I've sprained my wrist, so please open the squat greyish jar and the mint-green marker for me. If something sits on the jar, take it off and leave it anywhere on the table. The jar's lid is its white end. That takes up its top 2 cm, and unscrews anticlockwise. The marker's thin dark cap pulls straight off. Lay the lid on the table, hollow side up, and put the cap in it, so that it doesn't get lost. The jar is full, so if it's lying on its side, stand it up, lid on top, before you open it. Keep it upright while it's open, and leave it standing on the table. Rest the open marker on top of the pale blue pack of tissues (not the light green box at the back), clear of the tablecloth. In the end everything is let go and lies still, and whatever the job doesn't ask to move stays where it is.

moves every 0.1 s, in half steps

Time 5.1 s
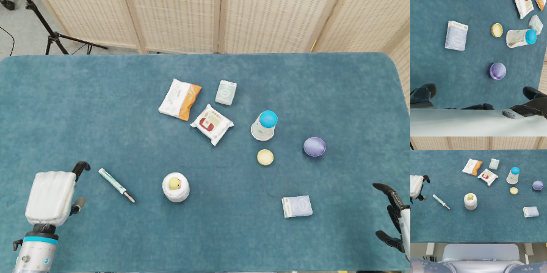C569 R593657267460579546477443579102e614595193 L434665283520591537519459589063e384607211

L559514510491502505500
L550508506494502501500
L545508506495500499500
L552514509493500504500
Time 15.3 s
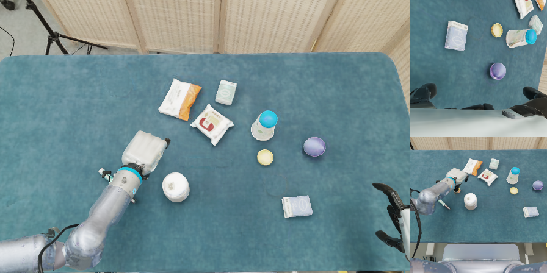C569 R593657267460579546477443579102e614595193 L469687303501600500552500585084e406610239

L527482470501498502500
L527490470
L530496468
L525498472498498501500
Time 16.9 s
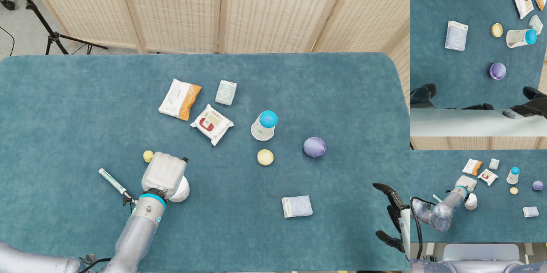C569 R593657267460579546477443579102e614595193 L482684289500600500548500588084e417617242

L503498498
hold
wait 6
L500528500
L500554500
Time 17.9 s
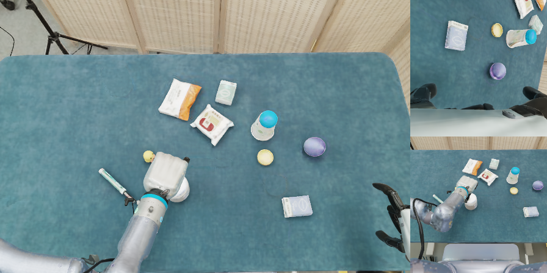C569 R593657267460579546477443579102e614595193 L482687289500600500548499588084e418619241

L498546497
L499536498
L500536500
L498532497
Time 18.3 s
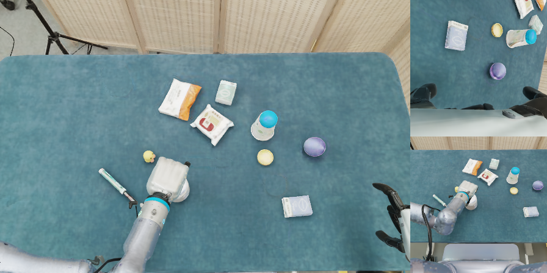C569 R593657267460579546477443579102e614595193 L482694289500600500548500588084e419622239

L498512497500500500460
L497504499500500500460
L497504499500500500460
L499504498500500500460
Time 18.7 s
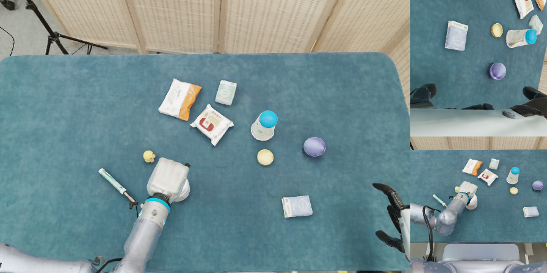C569 R593657267460579546477443579102e614595193 L482695289500600500549500587065e419623239

L499504498498500501460
L499504498498500501460
L497472499
L499442498
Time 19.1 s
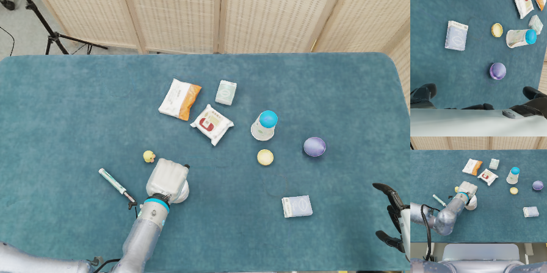C569 R593657267460579546477443579102e614595193 L482692288499600499549501587065e419622240

L500452504
L500482504
hold
hold
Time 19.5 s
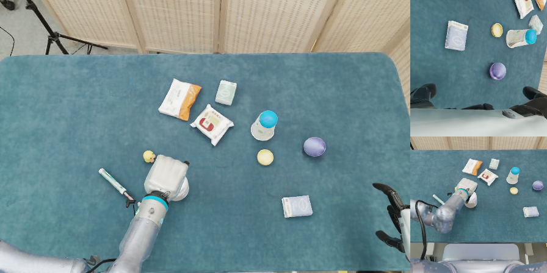C569 R593657267460579546477443579102e614595193 L482688289500600499549501587065e418619241

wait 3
R476516507494496506490 L523492491502512499490
R452532514487494510490 L544486484500526500490
R451532515487494510495 L547486484500526500490
R451532515485494511500 L542488485500524500490
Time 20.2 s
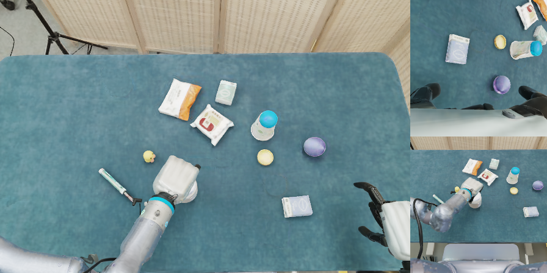C569 R585662270454580538477448582094e614597196 L489686286500600500560500580065e418616243

R447538517484492512500 L544488481500528500490
R454532513487492510500 L539490484499524498490
R456530512487494510500 L538492485500526500490
R448536514485492514500 L543492482500530500490
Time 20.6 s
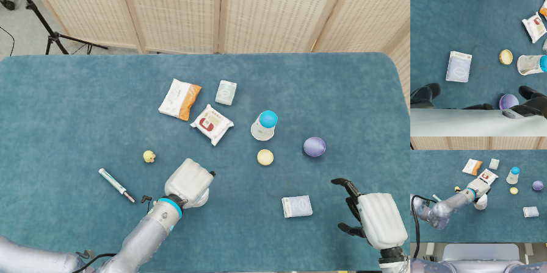C569 R576669272446580528477454586094e613599201 L497684283500600500574500567065e418612245

R456528512488492512500 L534494487500524500490
R459528513487494510500 L533502490500524500490
R451536515482492513500 L539510487500532500490
R460526512487494510500 L530506487500524500490
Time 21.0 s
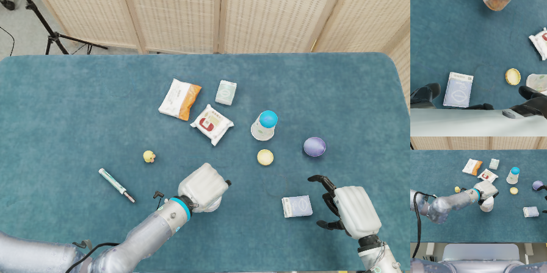C569 R566675275438577517476461589094e611601207 L505684280500600500586500551065e418609246

R463524512488494507500 L526508489500524500490
R453532516484492512500 L535512489500532500490
R441536518480488517500 L540514486500538500490
R446536518481490516500 L539514484500538500490
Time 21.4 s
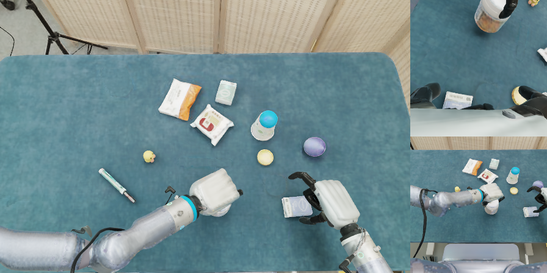C569 R557682278431572504474469592094e608603213 L511687277499600500595501531065e418608247

R447536517480490514500 L534512487500538500490
R449534516480490514500 L534508487500538500490
R453532516480488514500 L530510487499538498490
R455532515480488514500 L524514490499538498490
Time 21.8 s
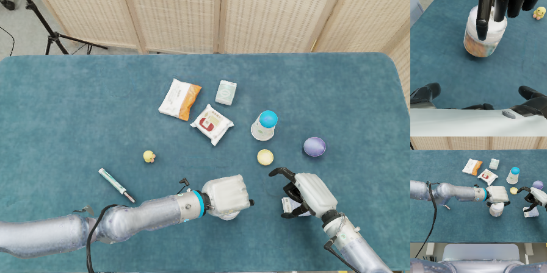C569 R547688281423563490471480594094e604605220 L517689275499600500600501504065e420610247

R456530512482488513500 L510520494499536498490
R455530510482488513500 L504520495499536498490
R460530507482488513500 L501520495497532499490
R461530504482488513500 L503516494497528499490
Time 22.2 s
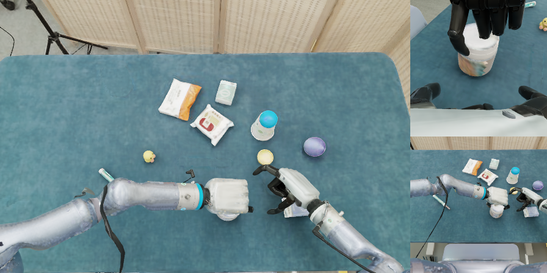C569 R539694284417551476466489594094e598608227 L517693276499600501598501480065e423618244

R466530497482488513500 L506512494497520499490e530522496
R470530492482486513500 L506508494497510499490e520518495
R474532487481486511500 L504506495
R474530487484486512500 L502506496
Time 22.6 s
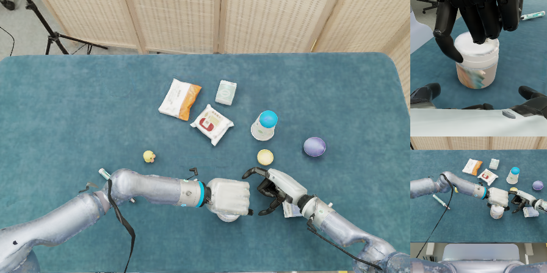C569 R534699283415538464461499592094e592613232 L518695275500600501596500473065e427620244

R467520482492490507500 L501504497
R463514480 L501504497
R465506483 L499504498
R476502491 L499504498
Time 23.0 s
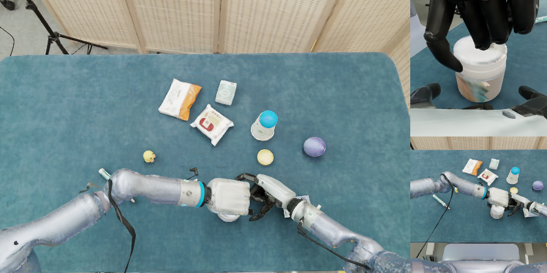C569 R527702279416536460457499590094e589616232 L518695275500600501596500473065e427620244

R486502496 L499504498
R488502495
R488502495
R485500495
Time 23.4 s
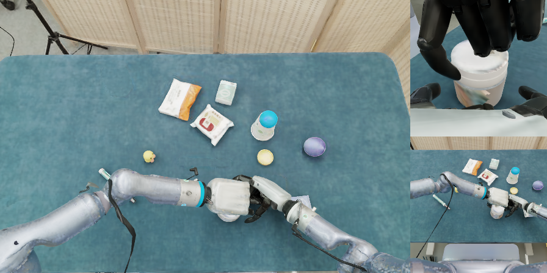C569 R525702278416536460457499590094e589616232 L518695275500600500596500473065e427621244

R487502494
R487502494
R490502494
R495500499498502501460
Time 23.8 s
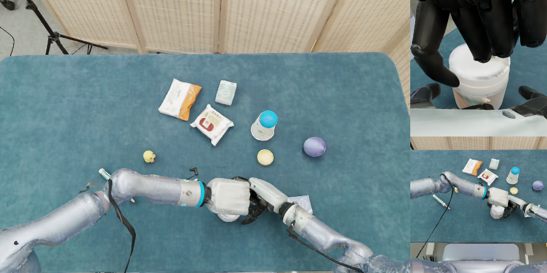C569 R523702277416536460457499590082e589617232 L518695275500600500596500473065e427621244

R497500499498502501460
R497500499500500500460
R497500499500500500460
R497500499500500500460
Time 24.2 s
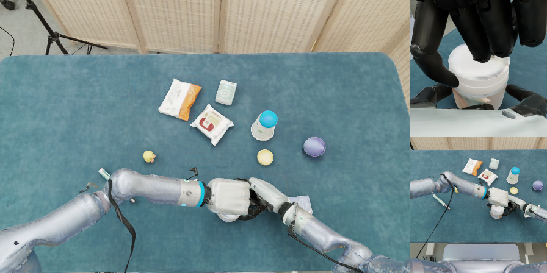C569 R523702277415536461458500591066e589617232 L518695275500600501596500473065e427620244

R497500499500500500460
hold
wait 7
R498500497500512500490 L501502497500476500490
R500500496500524500490 L501502497500452500490
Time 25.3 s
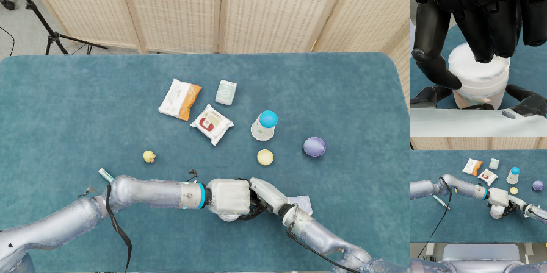C569 R523702277414538466462498593066e590617230 L519695275500600500599500485065e425620243

R499500494495530503490 L499504498500442500490
R498500492496530505490 L498504497500444500490
R495498491498530504490 L498504497501446502490
R495500491498532504490 L498504497501444502490
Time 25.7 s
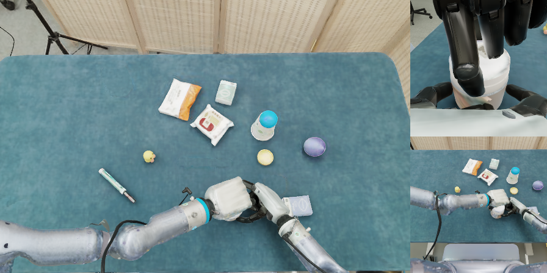C569 R523702276409538484482498598065e594621222 L519695276500600501597500526065e426615246

R495500491496532505490 L498504497498442501490
R495500491498530504490 L500504496498440501490
R496498493498530504490 L500504496498440501490
R496498493498530504490 L500504496497442499490e585542478
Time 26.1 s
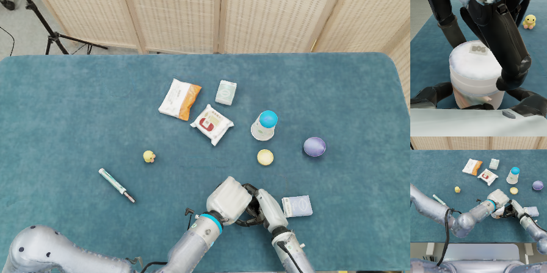C569 R523702275407537504504499600065e593627216 L519695276500600501578500563065e438621245

R494500494498518504490 L500498496497466499490e557510495
R496500498499506503490 L500492496500490500490
R497500499 L501486497
L502490499
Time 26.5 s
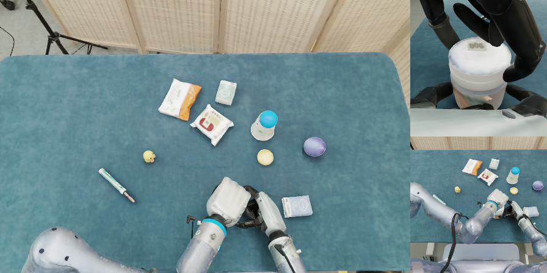C569 R523702275407536508509500600065e592630213 L518693275500600501571500570065e444621245

L502496499e506490506
Le506492506
hold
hold
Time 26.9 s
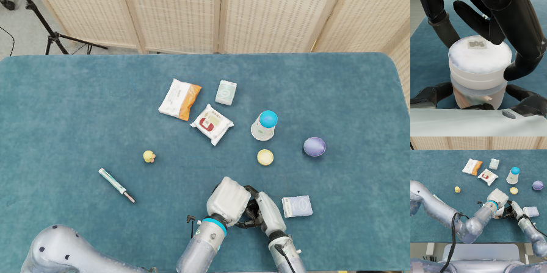C569 R523702275407536508509500600065e592630213 L518693275500600501571500570065e444620246

hold
L502474499
L502448499
L500440500498500497490
L496444500496498493490
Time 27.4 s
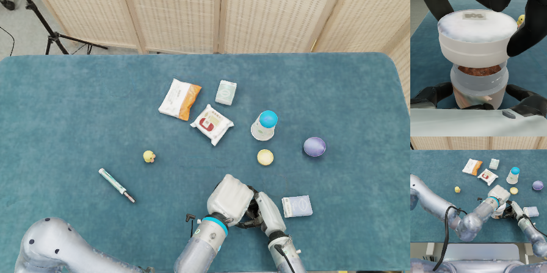C569 R523702275407536508509500600065e592630213 L519684275502600499572499570065e442616248

R503498501500500500535 L482458501493496483490e456474512
R504498500500500500535 L474470499491496473490e430484504
R524492498500500500524 L462480502489494469490
R542488496500500500506 L465482500487496466490
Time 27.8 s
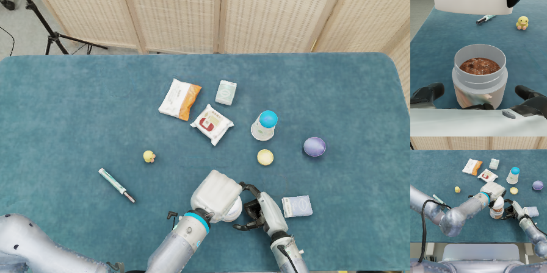C569 R525701274407535508509500600087e594628213 L514677274522597492568490572065e428613248

R555480496 L465482500486496464490
R556474493503498498500 L464484498489496465490
R526456494511494498500 L464484498489494465490
R498442492515492498500 L463484496487496466490
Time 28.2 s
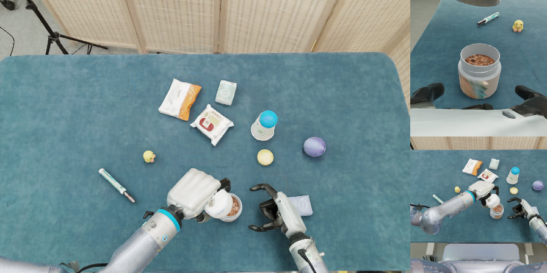C569 R532694273407535508506495600087e600622211 L508673273548586484562480576065e409615239

R473434493517490502496 L466486497489496469490
R469438495517492502500 L470486501491496473490
R468444498514494501500 L475490501492498479490
R467444496514494501500 L473490502494496478490
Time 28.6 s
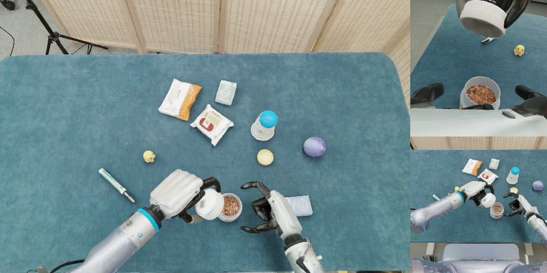C569 R526682272406534506501485599087e601620211 L503670273565574479555474579065e398618226

R466440497517492502500 L475488501492496475490
R467442499517492502500 L475492501492496479490e476522435
R467444499516492500500 L475490501493498481490
R464440498516492500500 L476490498493496476490
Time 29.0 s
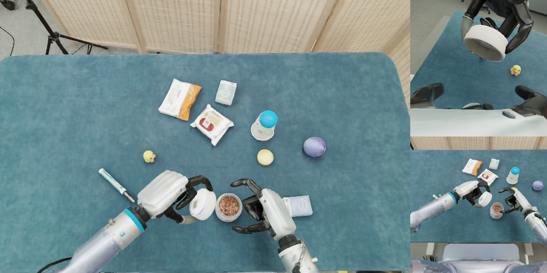C569 R518671271406533504495474596087e601620212 L499666272578558476548470583065e393622213

R465442500515494503500 L475494501495496480490
R462444499517492502500 L472494500494496478490
R457444497520490502500 L468490500494496474490
R466458497515492503500 L477496497499500487490
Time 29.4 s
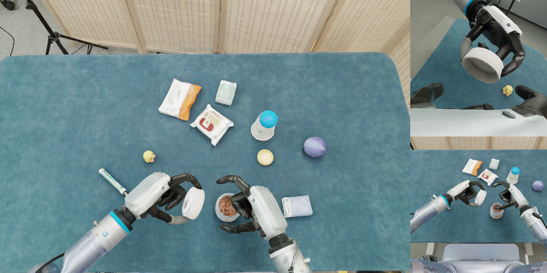C569 R511660270405531502490463592087e599621214 L494664272588541476539468586065e391623207

R466472497517492502500 L479492496497500483490
R459474496521490500500 L473482497491496468490
R452472493523488500500 L466486497491496468490
R453474495523490503500 L469482495490496467490
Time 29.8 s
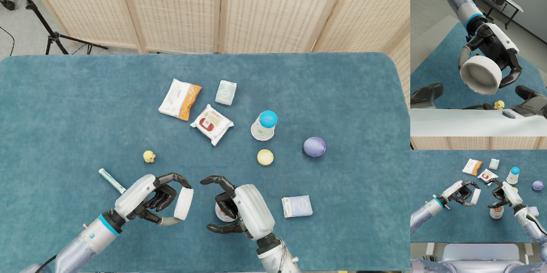C569 R502655269405530500484450585087e596624216 L488660272595518476529467590065e391621210

R457478497524490502500 L470482497492496466490
R459478496524488502500 L469484495491496464490
R461478497524488502500 L471482494489496465490
R461480497524488502500 L471482494489496465490
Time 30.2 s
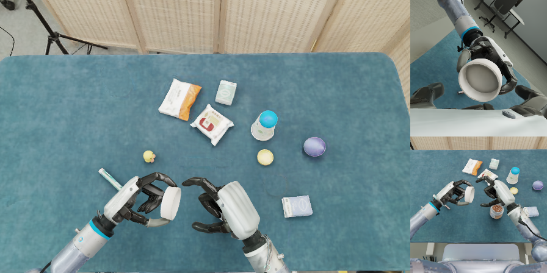C569 R494651269404529497478437574087e590627219 L482656271597490478518469593065e393623210

R463480496524488502500 L469482495488494463490
R466482497524488502500 L469484495489494465490
R468482498524488502500 L469484495489496465490
R470484497523488500500 L469484495489496465490
